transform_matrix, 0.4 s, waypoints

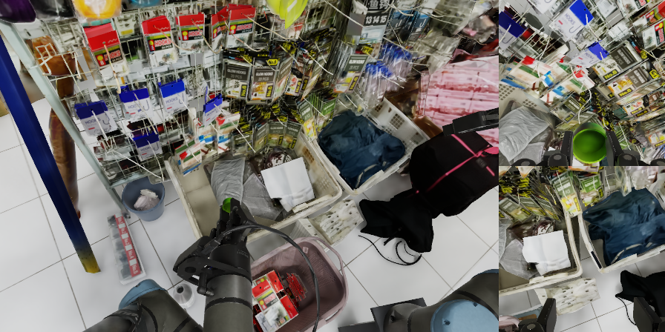R 365 -429 806, 43 7 -90, 6 -100 -5, 70. L 309 68 665, 94 -15 -32, 16 -62 76, 32. Camera 65 124 1239, 51 -17 -84, -17 -98 9
right matrix: 0.903 0.065 0.426 0.365 0.038 -0.997 0.072 -0.429 0.429 -0.049 -0.902 0.806; gripper: 0.070
left matrix: 0.312 0.164 0.936 0.309 0.768 -0.623 -0.147 0.068 0.559 0.765 -0.321 0.665; gripper: 0.032

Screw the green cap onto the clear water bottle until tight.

right matrix: 0.970 0.239 0.039 0.361 0.194 -0.863 0.466 -0.340 0.145 -0.445 -0.884 0.806; gripper: 0.054
left matrix: 0.273 -0.465 0.842 0.315 0.543 -0.648 -0.534 -0.036 0.794 0.603 0.076 0.713; gripper: 0.000
